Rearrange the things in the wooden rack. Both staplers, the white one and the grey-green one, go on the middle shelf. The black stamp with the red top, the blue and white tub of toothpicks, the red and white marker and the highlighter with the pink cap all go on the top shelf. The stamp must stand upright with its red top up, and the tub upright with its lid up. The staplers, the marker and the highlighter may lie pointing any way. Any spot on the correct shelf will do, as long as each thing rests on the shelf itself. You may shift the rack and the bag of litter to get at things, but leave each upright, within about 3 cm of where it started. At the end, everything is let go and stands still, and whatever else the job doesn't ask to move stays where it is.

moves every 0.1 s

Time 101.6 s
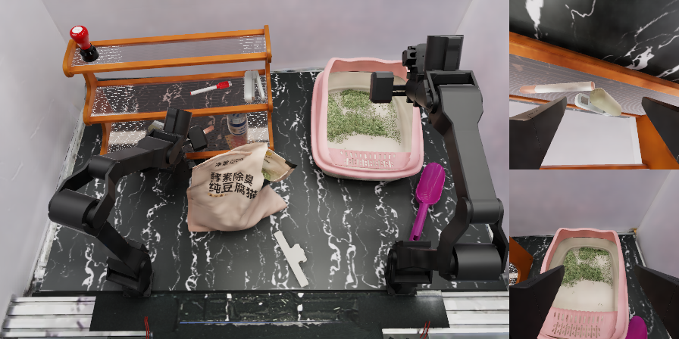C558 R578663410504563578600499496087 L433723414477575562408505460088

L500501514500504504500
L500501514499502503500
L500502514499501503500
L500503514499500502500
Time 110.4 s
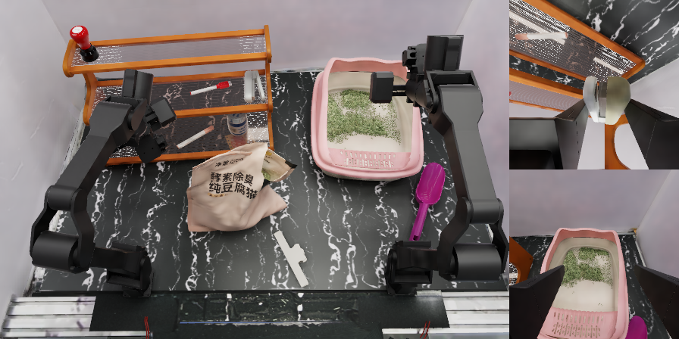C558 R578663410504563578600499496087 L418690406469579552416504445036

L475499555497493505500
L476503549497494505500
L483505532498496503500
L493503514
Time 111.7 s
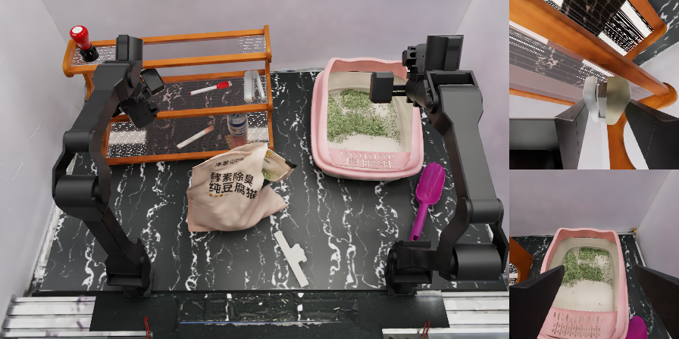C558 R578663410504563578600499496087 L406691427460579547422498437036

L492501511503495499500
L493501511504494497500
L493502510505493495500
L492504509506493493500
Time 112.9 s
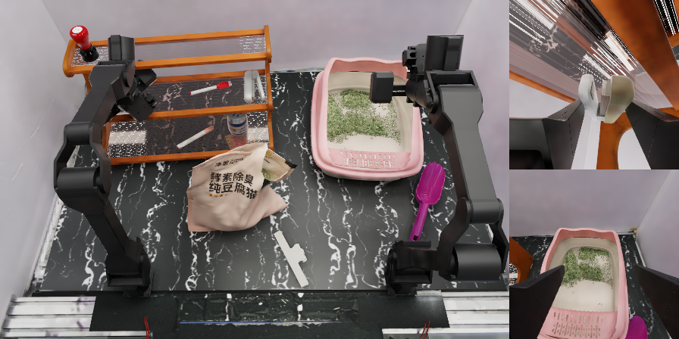C558 R578663410504563578600499496087 L402695433461578550433513427044

L500501500500500500518
hold
hold
hold
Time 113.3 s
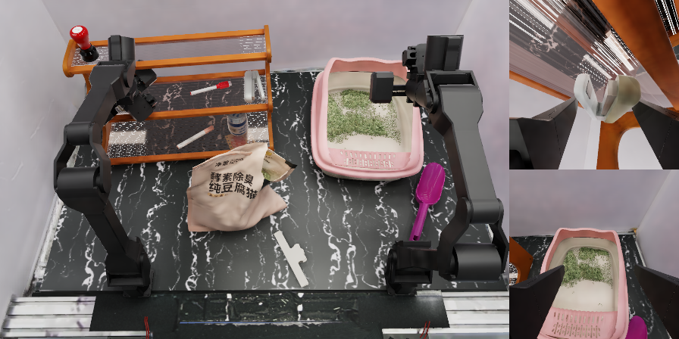C558 R578663410504563578600499496087 L402695433461578550433514427062

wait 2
L503496498499500502500
L506491495499500504500
L506491496498502504500
L505494497497503502500
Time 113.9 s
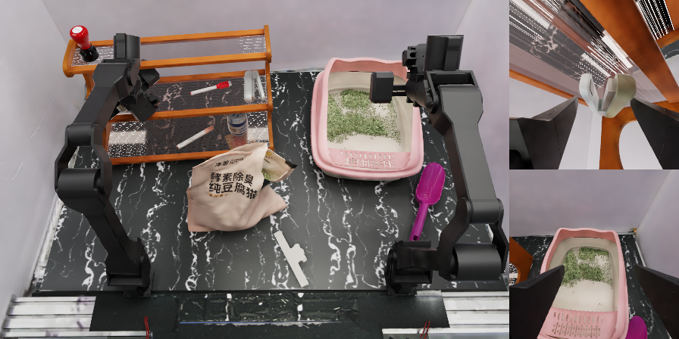C558 R578663410504563578600499496087 L404692432459577549432509428062

L504496498498504501500
L504498498498504502500
L504499498497504502500
L504498498497503502500
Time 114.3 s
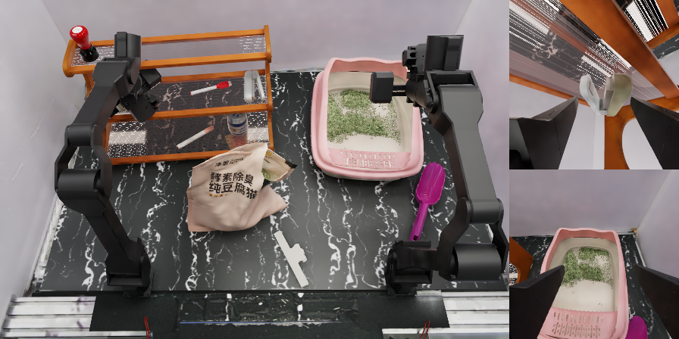C558 R578663410504563578600499496087 L405692431459578548428505431062

L503497498498503502500
L504498498498503501500
L504499498497503501500
L504498498497504502500
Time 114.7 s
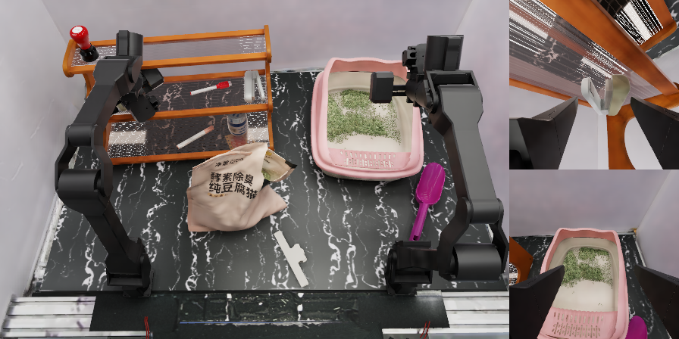C558 R578663410504563578600499496087 L406691430460579547425501434062

L504498498498504502500
L504499498498504502500
L503498498498502501500
L502499499
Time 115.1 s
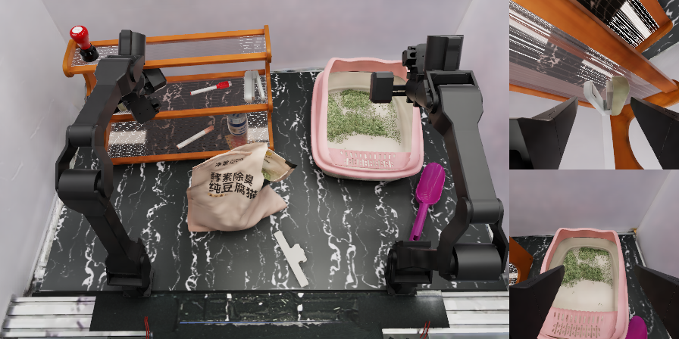C558 R578663410504563578600499496087 L408691429460579546422497437062

hold
hold
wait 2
L501500498501502501500
L503500496501504501500
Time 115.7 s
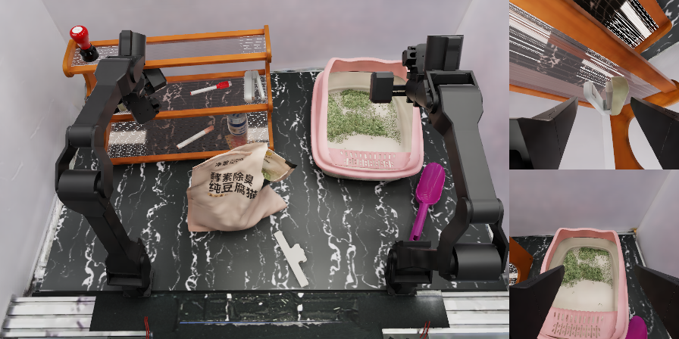C558 R578663410504563578600499496087 L408691429460579546422498437062

L503500495500504502500
L503499496500504502500
L503500496500503502500
L502500496500503501500
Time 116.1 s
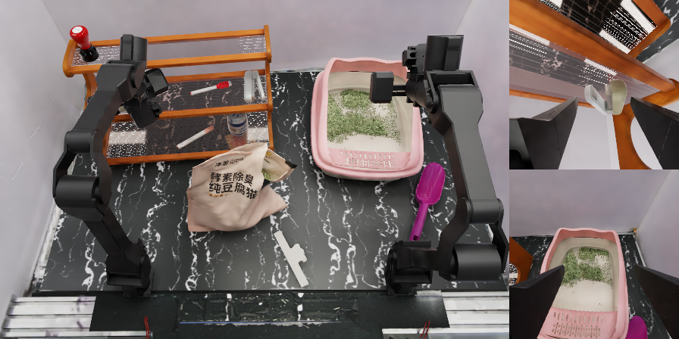C558 R578663410504563578600499496087 L409690427461578549419496442062

L501499497
L500500497500502501500
L501500496
L501501495500502501500
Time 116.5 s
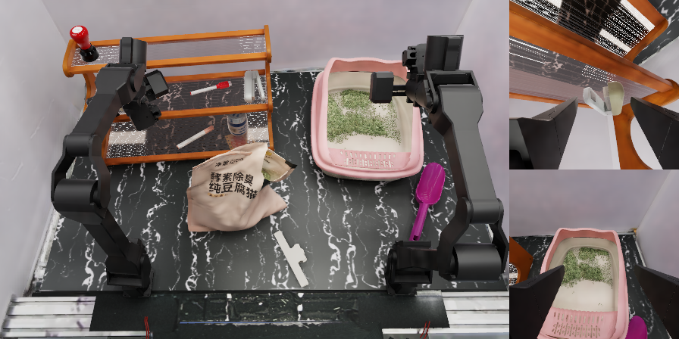C558 R578663410504563578600499496087 L409691426461578550417495444062

L500500495
L501501495
L501500495500502501500
L501500496
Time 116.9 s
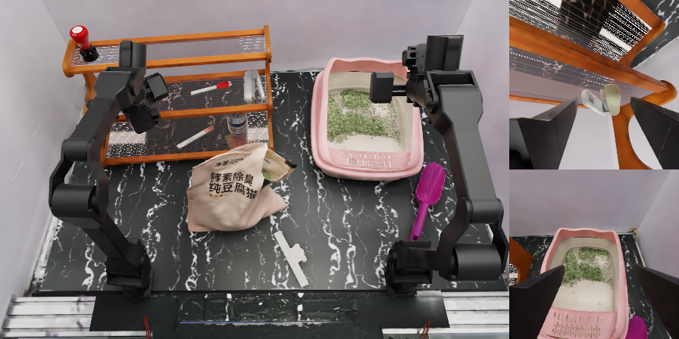C558 R578663410504563578600499496087 L410690424462577551416494446062

L500500498
hold
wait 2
L506499497500502499500
L520499490502507498500
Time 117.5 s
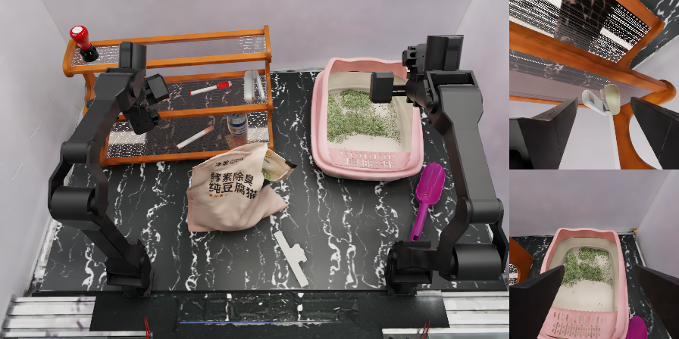C558 R578663410504563578600499496087 L412690423463577552415495448062

L537500479504514496500
L548502470505519494500
L552505463505522494500
L551508459505523494500
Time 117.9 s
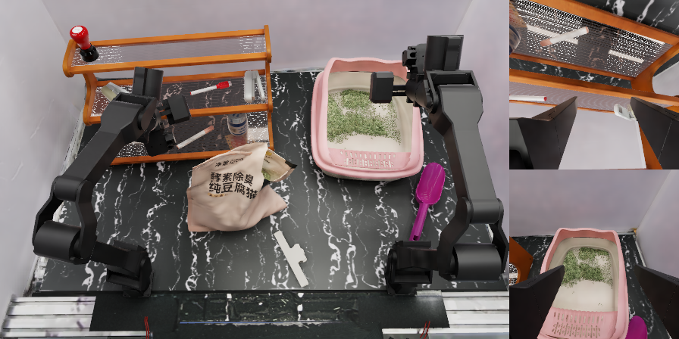C558 R578663410504563578600499496087 L431691411485575565404505472062

L544510460504522494500
L533509467503518495500
L520507479502511497500
L508504491501505499500
